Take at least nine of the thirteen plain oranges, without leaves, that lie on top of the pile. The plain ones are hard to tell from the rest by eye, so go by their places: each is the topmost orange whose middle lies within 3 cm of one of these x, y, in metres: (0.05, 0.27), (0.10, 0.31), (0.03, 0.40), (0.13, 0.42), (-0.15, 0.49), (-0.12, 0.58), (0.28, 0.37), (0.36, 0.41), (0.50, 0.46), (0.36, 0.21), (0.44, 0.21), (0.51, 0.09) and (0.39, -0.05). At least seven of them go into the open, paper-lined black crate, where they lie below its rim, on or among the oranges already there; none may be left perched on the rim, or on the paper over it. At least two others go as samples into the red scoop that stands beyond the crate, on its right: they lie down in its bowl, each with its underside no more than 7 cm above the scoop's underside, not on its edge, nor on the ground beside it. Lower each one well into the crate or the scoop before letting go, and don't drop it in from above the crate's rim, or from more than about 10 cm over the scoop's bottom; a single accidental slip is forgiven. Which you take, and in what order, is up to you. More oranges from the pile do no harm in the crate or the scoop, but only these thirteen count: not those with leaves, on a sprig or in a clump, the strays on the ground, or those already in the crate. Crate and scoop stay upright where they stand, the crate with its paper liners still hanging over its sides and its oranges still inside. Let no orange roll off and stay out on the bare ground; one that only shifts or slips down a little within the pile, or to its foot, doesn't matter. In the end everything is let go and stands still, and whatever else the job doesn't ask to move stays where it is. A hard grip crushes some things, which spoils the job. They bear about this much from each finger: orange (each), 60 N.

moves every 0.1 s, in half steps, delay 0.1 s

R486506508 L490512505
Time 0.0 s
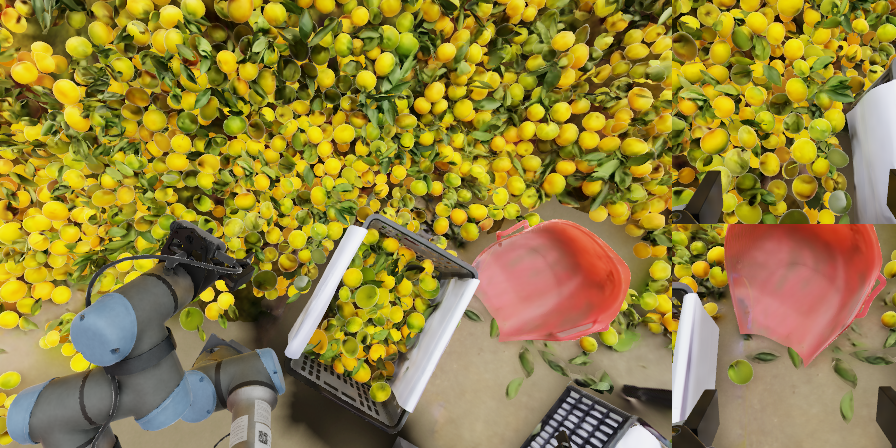C585 R614686165522588542588501452088 L451689255525588541588497452088

R474514517 L479522511
R437532539 L451554527497498501500
R412546552497500501500 L431574538495496501500
R386558569488496504500 L409598546482488506500
R382562571480494509500 L404602547472482511500
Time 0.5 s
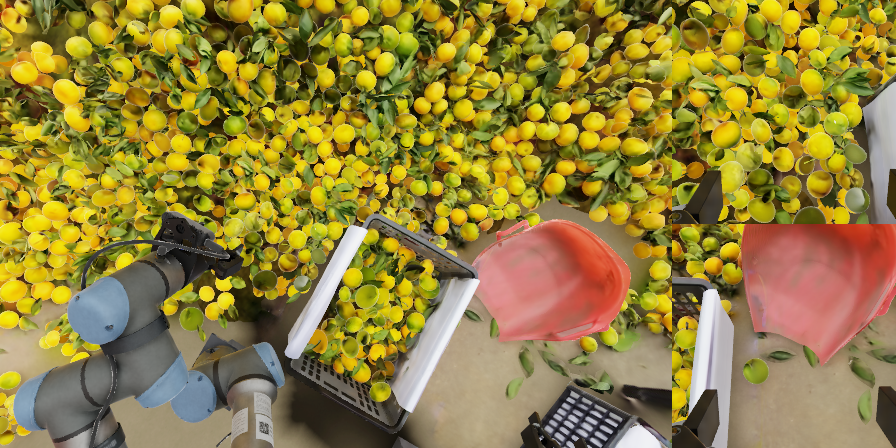C585 R602692172521588541588501452088 L442699260524589539589497454088

R377564576471490513500 L398608549462476517500
R375562572466490514500 L398608549456472518500
R377562573463488515500 L400606550455472520500
R375564572460488516500 L401606548456472518500
R377564573465488516500 L408598548468480514500
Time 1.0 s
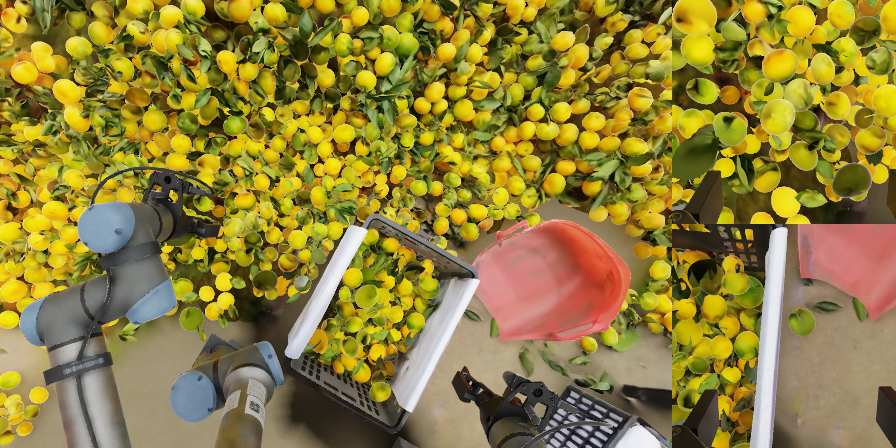C585 R574706188509598520591500459088 L419723271506599512596497473088

R376562575466490514500 L415590544479484508500
R383558570478492510500 L429574537491492504500
R390554567485496505500 L440562529
R410544553495498501500 L463540519
R425536546 L476528513
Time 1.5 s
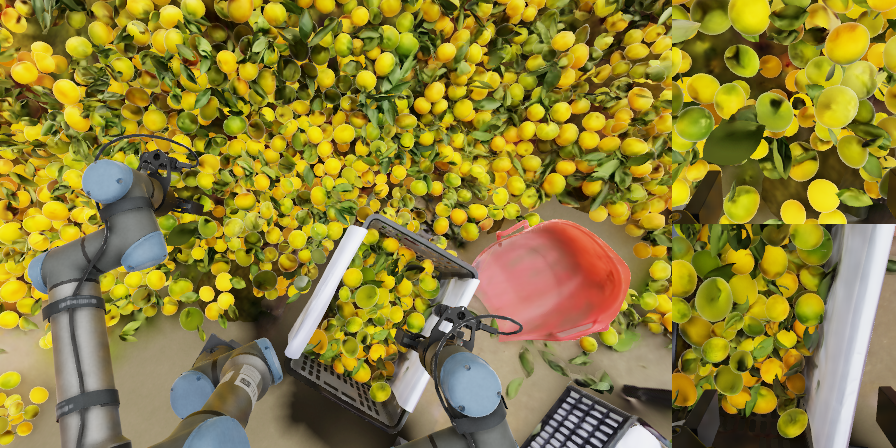C585 R548720204501600500594500465088 L403741279500600500598500482088

R452524529 L490512505
R468516523 L495506501
R487506511
R492502505
hold
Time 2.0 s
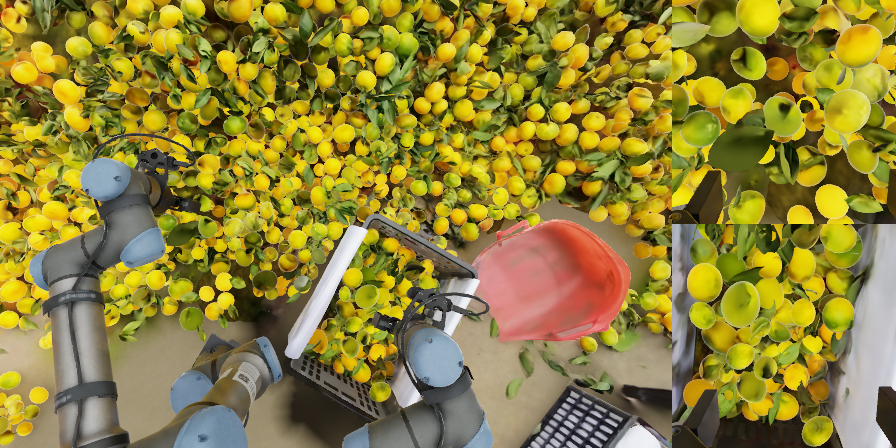C585 R539724210501600500594499465088 L401743280501600500598499482088

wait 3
R487504513 L497518498
R474508524 L492534493
R440520557 L488572486500522500500
R415530579 L486594480500542500500
R392542601498500503493 L486600480499568502500
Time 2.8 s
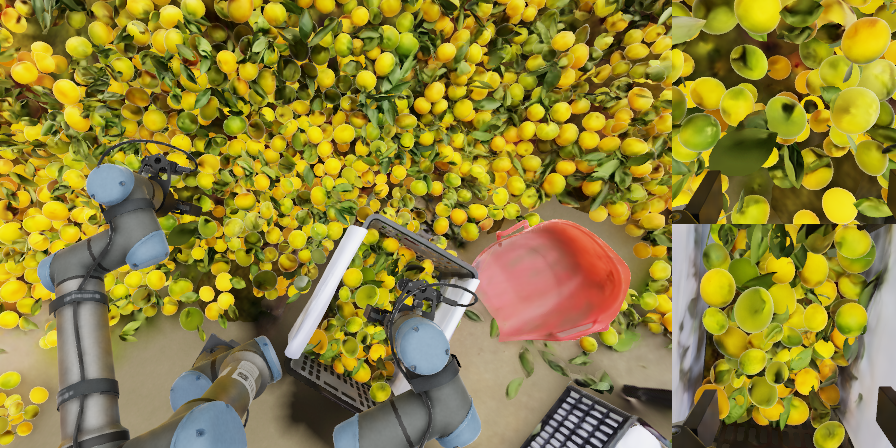C585 R533727216501600500594499465088 L399751279500600500597500475088

R390546602497498505493 L489586484500574500500
R387554602495498509493 L490576489500582500500
R388558601493498508500 L492574490500580500500
R389566599492498509500 L495580492500582500500
R390568597492496509500 L495588490500580500500
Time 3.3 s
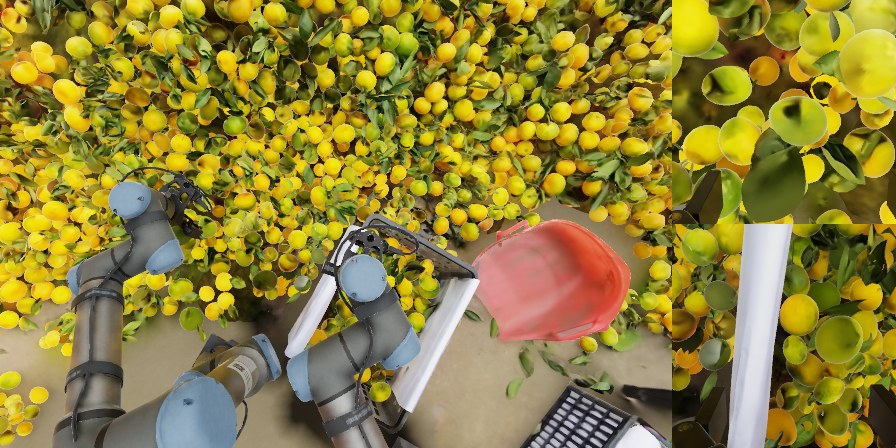C585 R508738239496600496594503466080 L397770275500600500566500424088

R393580592492496509500 L495590492500556500500
R395584589492496509500 L496584495500532500500
R400600580493498508500 L498562499500510500500
R405606576493498508500 L500542500
R420618559495498504500 L500518500
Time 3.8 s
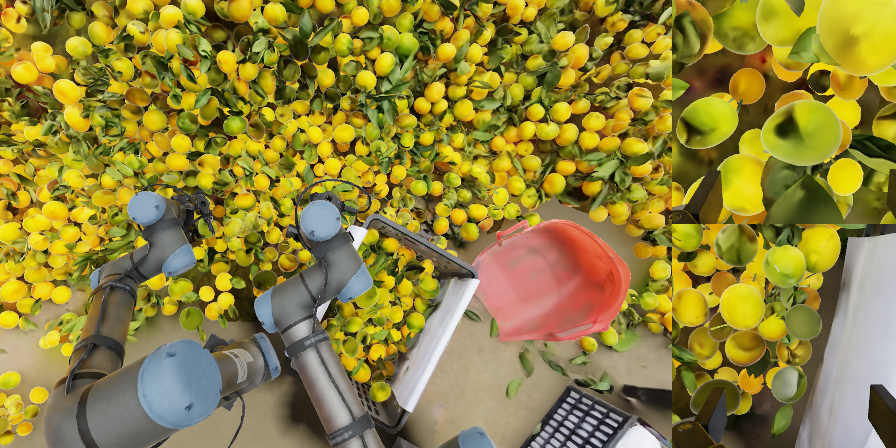C585 R484757259489599490594508468080 L396788274500600500537500407088

R432620548 L501508498
R455608524
R469592516
R486564503
R493548500
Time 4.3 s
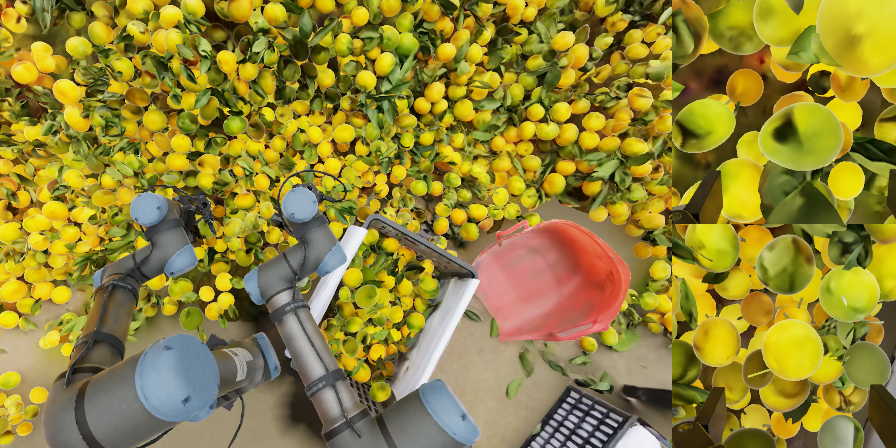C585 R472780267487599489595509469080 L396790274500600500537500407088

R499522497
R500512500
R500504500
hold
hold
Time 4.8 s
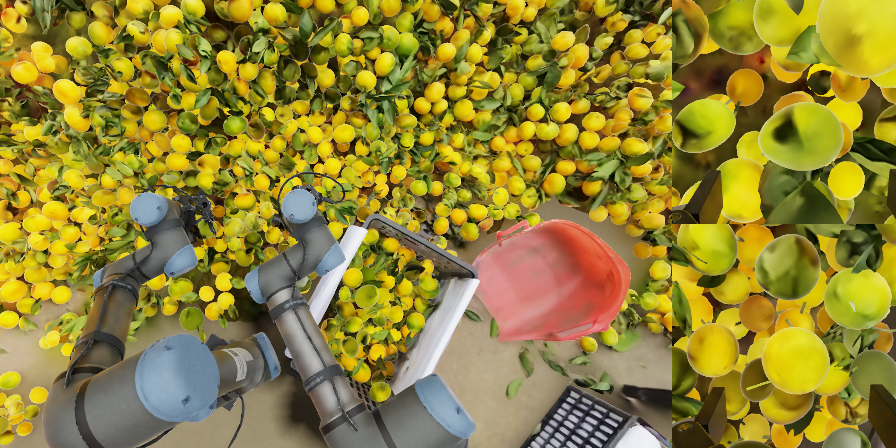C585 R471784267488599489595508469080 L396790274500600500537500407088

hold
R499516497 L500520500
R498530496 L500542500
R493558491 L502574497
R489576487 L503590495
R490582485 L503586495
R491574488 L502572497
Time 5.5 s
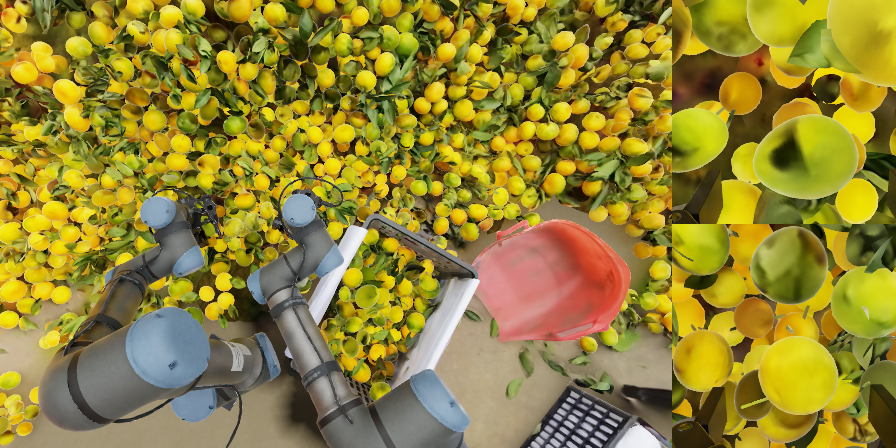C585 R470794265488599489595508469080 L396802274500600500537501407088

R495558492 L501546498
R497548493 L502532497
R498532496 L501512498498500499460
R498522496 L502504497498500499460
R498508499500500500460 L501500498500500500460
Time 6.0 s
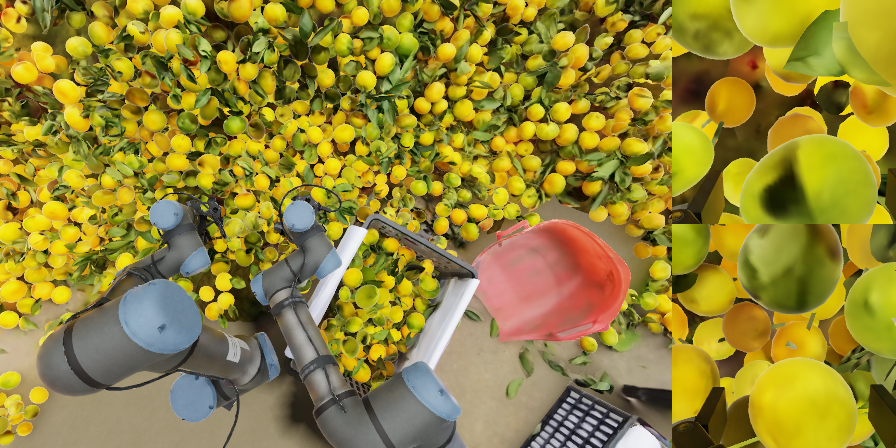C585 R469805264488599489595508469080 L396810274500600500537500407078

R500502500500500500460 L500500500500500500460
R501500498500500500460 L500500500500500500460
R501500498500500500460 L500500500500500500460
R500500500500500500460
R500500500500500500460
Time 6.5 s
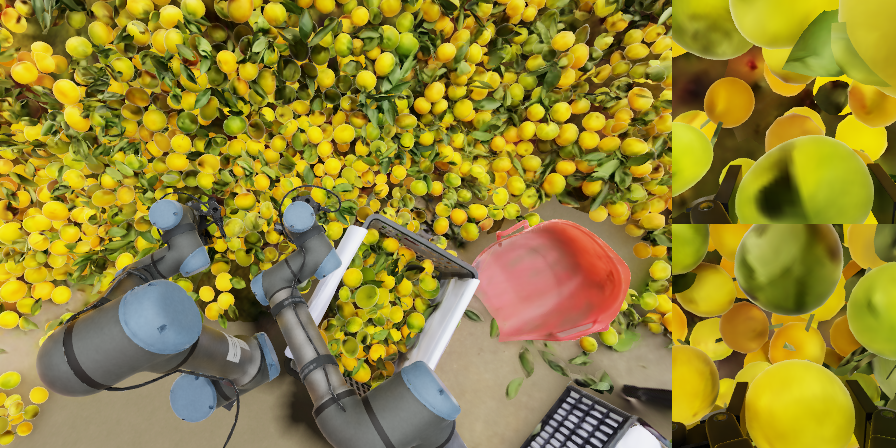C585 R469806264487599489595508469056 L396810274500600500537500407068

R500498500500500500460
R500500500
hold
R503482502 L501482498
R505462503 L502464497
R516414505 L521422485
R523376509 L540396473
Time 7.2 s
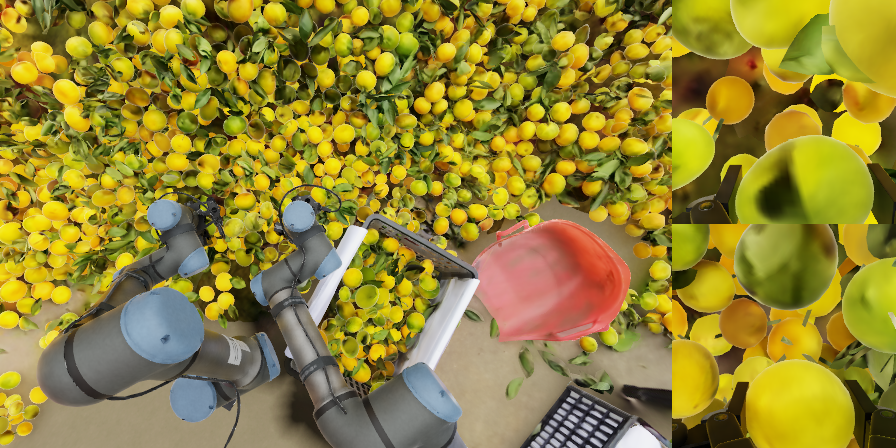C585 R470803263488599488595508469056 L397806273500600500537500407068

R543350507 L567376454
R552346506 L578380444500498500490
R573350499 L591390434500494500490
R581354497 L598398431500490500490
R599368490 L606410424500486500490
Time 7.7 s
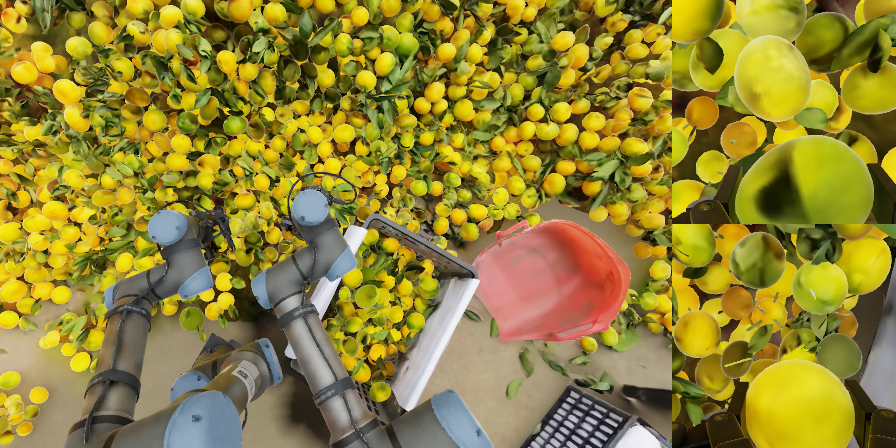C585 R480771264488599488595508469056 L413780262500600500539500408068

R609378486 L609414421500484500490
R624392481503500499490 L612422418500480500490
R630404478 L614426419500478500490
R640420472504498498490 L618436417500476500490
R646428471 L618438417502474501490
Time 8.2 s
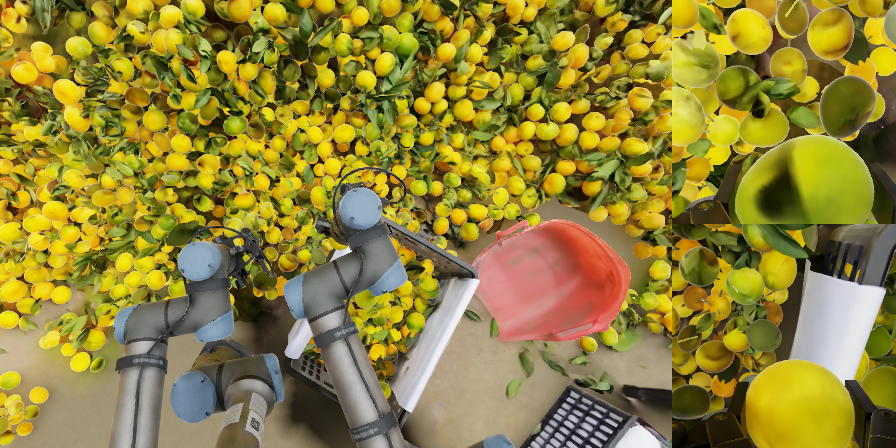C585 R509745259488599489595508469056 L441761242500600500554499416068

R652442468503498495490 L621446412502472501490
R654452469 L621450412500470500490
R656466466503498495490 L624460411500470500490
R657474464 L625466412500470500490
R658486462505496496490 L629478410500470500490
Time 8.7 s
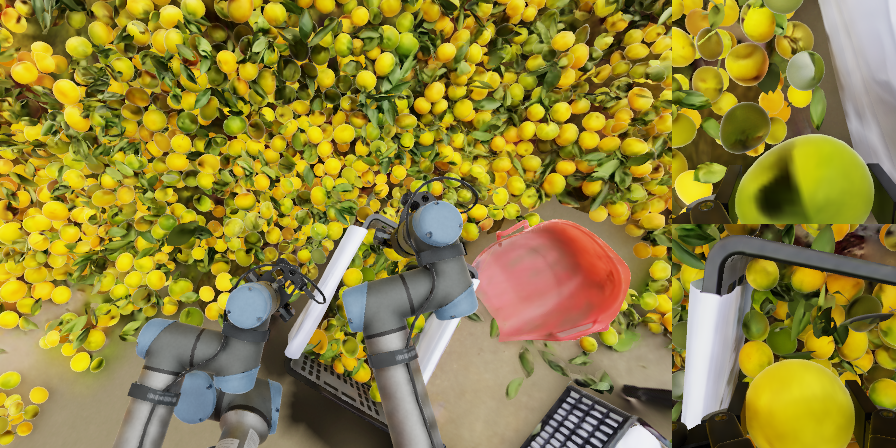C585 R541736253491599491595506471056 L466751223500600500570500429068

R659494465504498498490 L627486409500470500490
R657506464505498496490 L628500407500472500490
R658512462504498498490 L628508407500474500490
R656522461505498496490 L626528410499476502490
R656528461505498496490 L625540412500476500490
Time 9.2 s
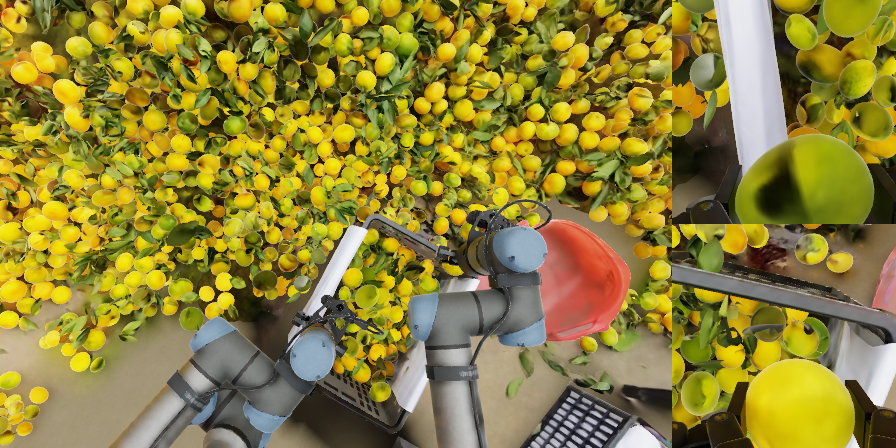C585 R576737244493600493596505473056 L495750202500600500584500446068

R653538464505498496490 L615566418500480500490
R651546463505496496490 L608582422500482500490
R645556464 L591608434500486500490
R644568463502498497490 L582622442500488500490
R638576464 L556630457
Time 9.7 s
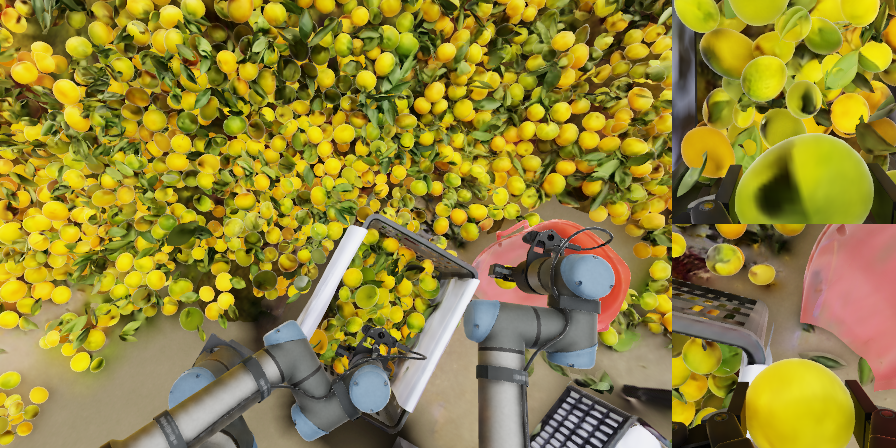C585 R613748235496600497597503475056 L521770184500600500591500460068

R637584463502498497490 L543630467
R628594465502498497490 L523618481
R626600466 L515606486
R616610470502498497490 L506582494
R611616471 L503570495
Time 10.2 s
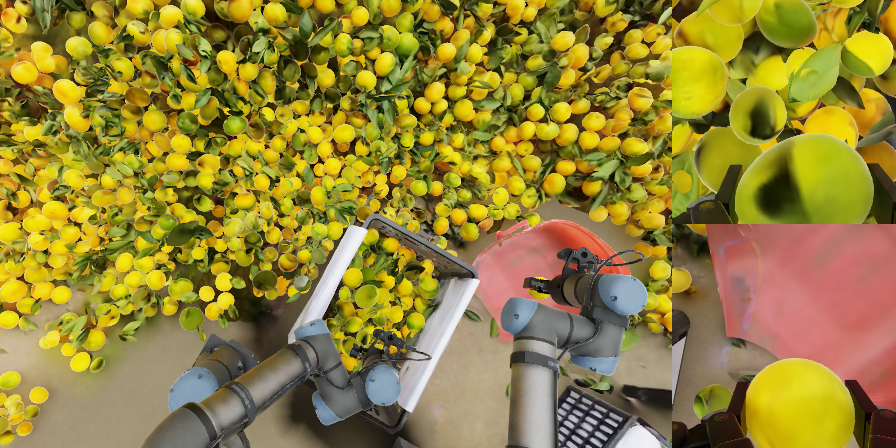C585 R639767228498600498597501476056 L527794179500600500592500461068

R598628473 L501546498500500500518
R591632473503500499490 L499532497500500500518
R577642476 L498514499500500500518
R568646480 L498508499499500502512
R550644486
